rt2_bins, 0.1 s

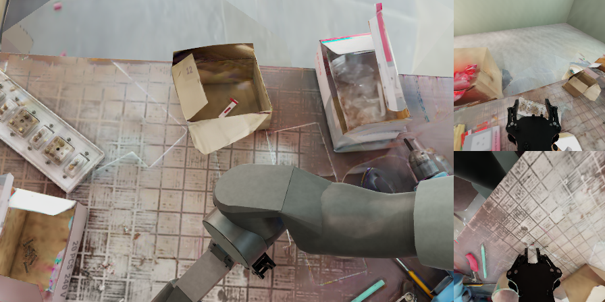R 301 -32 25, 0 0 -100, 67 74 0, 20. L 471 333 212, 80 -23 -56, -26 -96 2, 70. Camera 149 -22 949, 31 3 -95, 9 -100 0

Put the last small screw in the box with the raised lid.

0 129 129 128 128 128 143 210 128 128 128 128 128 128 0
